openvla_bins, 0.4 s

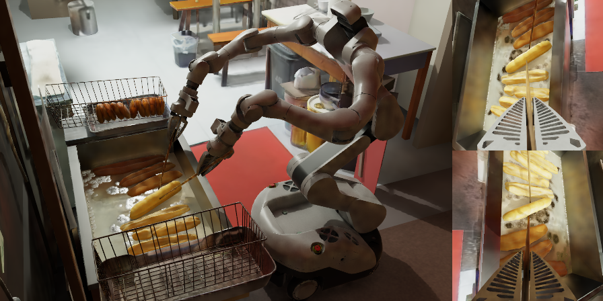R -242 -54 2082, -38 92 12, -82 -27 -51, 12. L -94 82 1784, -52 69 50, 79 17 59, 12. Base. Camera 1173, 0 -83 -56

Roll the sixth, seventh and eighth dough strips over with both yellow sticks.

125 130 127 127 125 127 0 119 121 132 127 127 128 0 128 128 128
